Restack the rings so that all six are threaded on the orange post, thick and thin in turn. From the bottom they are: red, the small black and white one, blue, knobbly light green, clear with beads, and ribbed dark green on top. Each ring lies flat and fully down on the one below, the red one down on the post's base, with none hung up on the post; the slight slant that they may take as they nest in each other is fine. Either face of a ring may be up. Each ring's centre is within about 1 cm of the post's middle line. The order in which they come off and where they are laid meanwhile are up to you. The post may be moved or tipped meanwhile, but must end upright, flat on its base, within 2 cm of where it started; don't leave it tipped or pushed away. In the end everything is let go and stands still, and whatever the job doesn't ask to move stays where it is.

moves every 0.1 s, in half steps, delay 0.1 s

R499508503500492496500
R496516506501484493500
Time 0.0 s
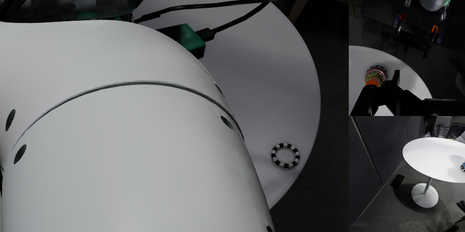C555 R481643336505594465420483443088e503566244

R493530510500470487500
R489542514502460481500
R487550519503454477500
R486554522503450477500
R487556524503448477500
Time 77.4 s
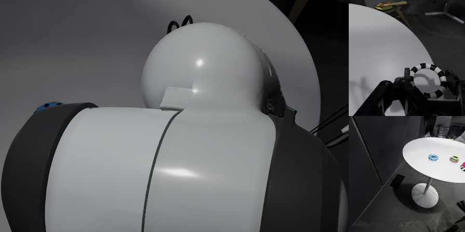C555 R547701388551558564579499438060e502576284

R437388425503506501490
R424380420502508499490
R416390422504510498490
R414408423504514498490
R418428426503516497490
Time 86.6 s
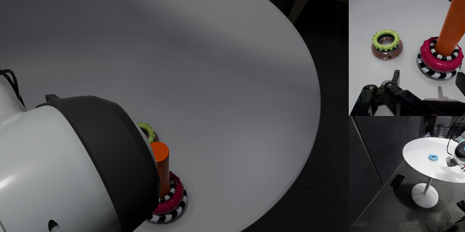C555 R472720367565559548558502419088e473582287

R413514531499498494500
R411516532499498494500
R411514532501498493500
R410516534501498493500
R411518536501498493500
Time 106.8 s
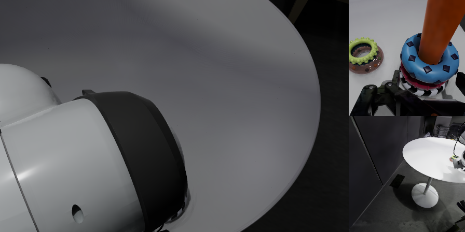C555 R487724364568558545554501416087e477582289

R451436479498522496500
R459436492498532496500
R465454525498538496500
R467474553497540497500
R470502578494530496500
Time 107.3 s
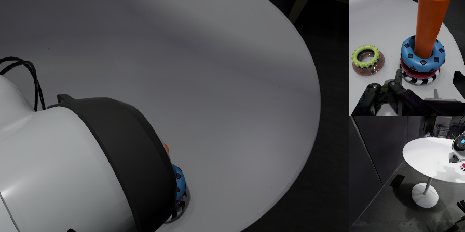C555 R479714362575558532538503407082e476580286

R471528590494520496500
R477548594493512494500
R482558596493510494500
R485558597493508494500
R484556595493508494500
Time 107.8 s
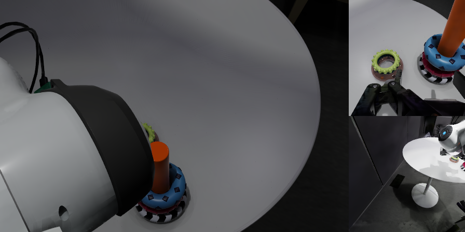C555 R473716378578558523527503404082e471590296

R489554591494506496500
R493550580494506496500
R499546569494504496500
R502542556494504496500
R502534543494504496500
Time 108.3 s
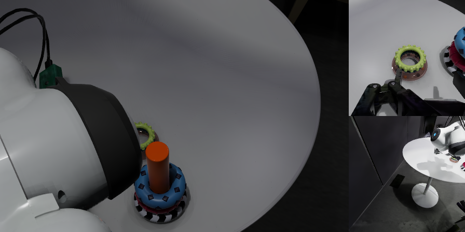C555 R472722392578558521524503403082e468600305

R508532532494502496500
R512528521494502496500
R516526515496500495500
R517524512496500495500
R518524511496500495500
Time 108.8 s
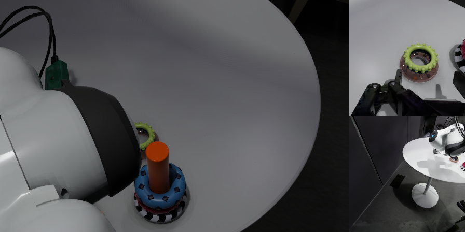C555 R473725396579558520523502403082e468605308

R517524514496498495500
R515524513
R512520512
R508518512
R505514511
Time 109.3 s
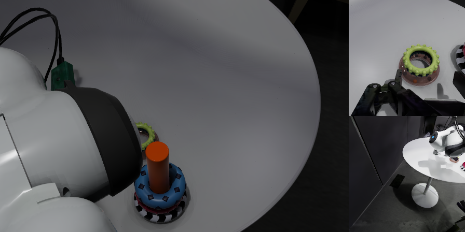C555 R475727396580558518521502402082e468606309

R505512511
R505512511
R504512509
R504512509
R502510508
R501506506
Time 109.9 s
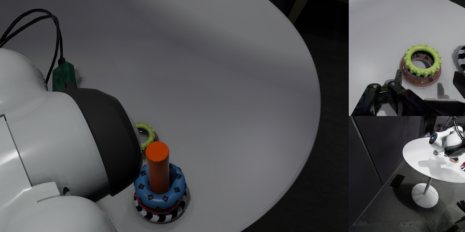C555 R476728397580557519523500403082e468608310

R497502503
hold
hold
hold
hold
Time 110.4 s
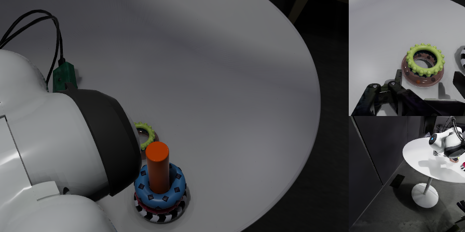C555 R476729398580557519523500403082e468608310

hold
R516500501
R532500507
R544500510
R552502507
R547504503
R541504499
R531502495
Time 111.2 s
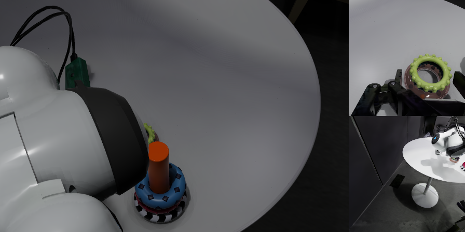C555 R483729401580556519523500403082e469608311

R521500493
R513500490
R508500490
R508498488
R508498488
R508498488499500503460
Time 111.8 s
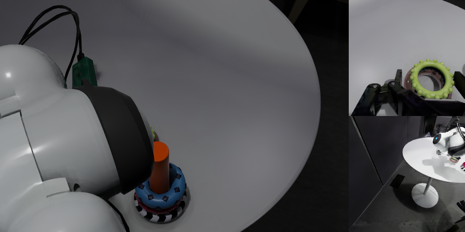C555 R485729401580556519523500403082e470608312

R507498490499500503460
R506494493499502503460
R504492494499502503460
R499472489501500502460
R497454484501500502460
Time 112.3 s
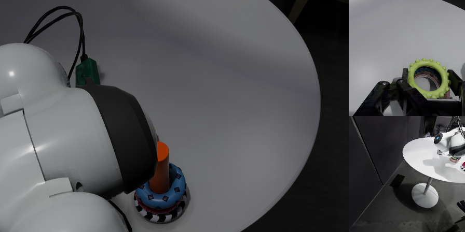C555 R487729400580557519523500403065e472606310

R494420477498498501460
R492394473498496501490
R486372460498490501490
R483360448499484498490
R481356438498480496490
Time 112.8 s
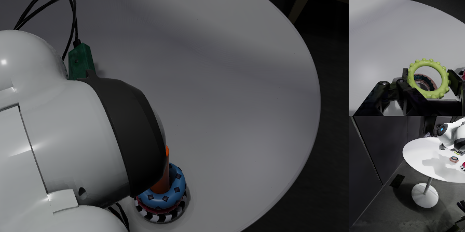C555 R484715398578558522527501404065e474596304

R480356432498478496490
R485358428498476496490
R486358427498474496490
R504368417500472496490
R517376408501472497490
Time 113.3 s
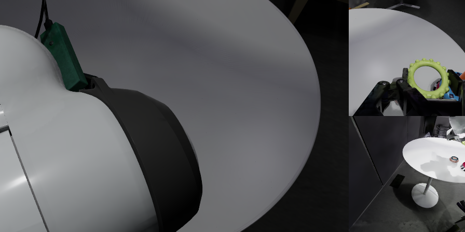C555 R481687387574558535542500409065e482577283

R541418411499476498490
R558454416500482500490
R568482427500486500490
R563508445500490500490
R553518462501492502490
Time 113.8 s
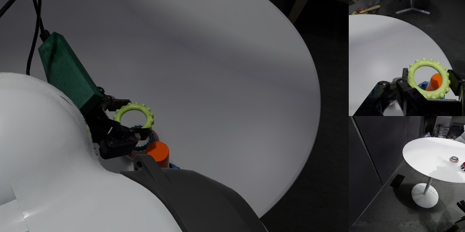C555 R490678371570557543553499415065e491568263

R538520476
R525516488
R515514500
R506512508
R502510514
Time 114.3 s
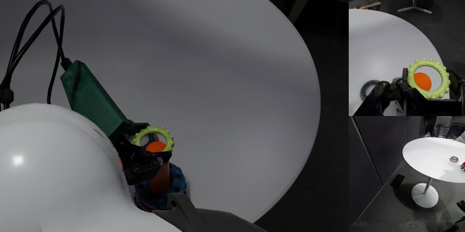C555 R496684366569558544555498417065e493567258

R501510517
R500512520
R501516522
R501516522
R500512524
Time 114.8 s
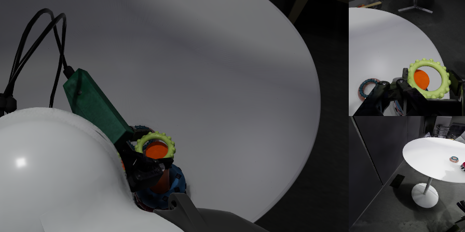C555 R496686365568558545556499417065e493567259

R498506525
R499502527
R499500527
R499500527
R496500526
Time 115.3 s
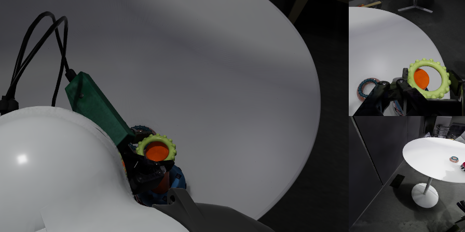C555 R496687365568558545556499417065e493567260

R495500522
R494500516
R497502508
hold
hold
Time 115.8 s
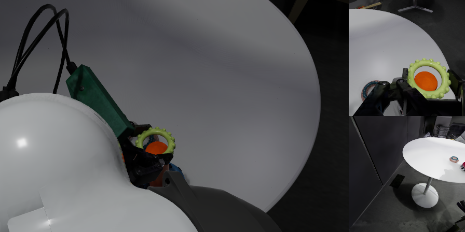C555 R496687368568558545554501416065e492568262

R500496496
R500494496
R500494496
R500494496
R500494496
R500496496
R500494496
R500496496
R503506501
R502516505
R502530505
R503542507
R502568508
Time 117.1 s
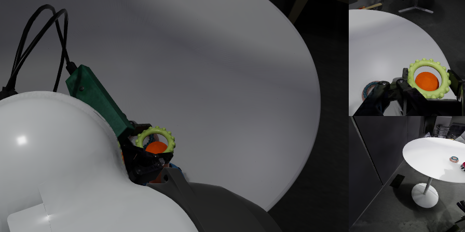C555 R496688369568557546555501416065e491568265

R500590509
R498604510
R496608511
R496594515
R494582516
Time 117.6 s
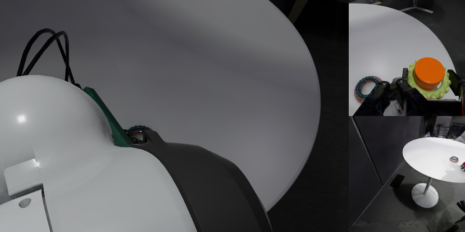C555 R497700368569556546555500416065e489571272

R493570514
R492560512
R493548510
R493544510
R493540508
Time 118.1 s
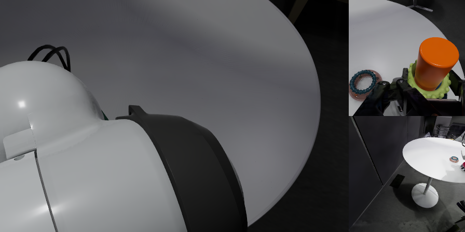C555 R497709368569556545555500416065e486575280

R494540505
R494540505
R493540503
R494538505
R494534505
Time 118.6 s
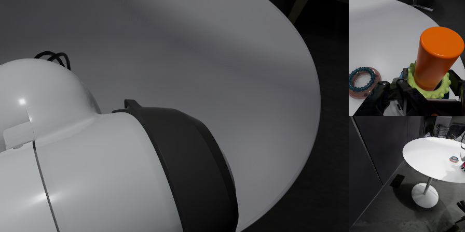C555 R497712368569556545555500416065e485576282

R494528505
R494524505497500503518
R494522505497500503518
R494522505497500503518
R494522505497500503511
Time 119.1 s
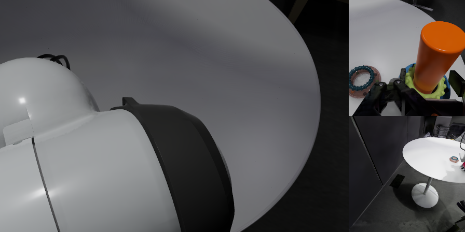C555 R496713368569556545555500416080e484577284

R495520504
R497514503
R499508503
hold
hold
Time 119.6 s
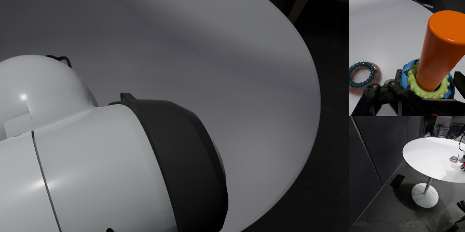C555 R496716369569558544555500416082e483578285

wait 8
R481492487
R464486475
R438476469500500500506
R422466463500502500506
R422460465500504496500
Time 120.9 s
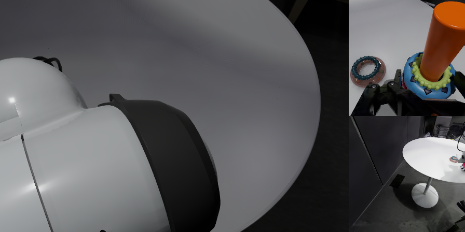C555 R488715367567559545555501417088e482578284

R423464489499508494500
R425472514499510494500
R424482537498512495500
R445494534495510494500
R456522544492512493500
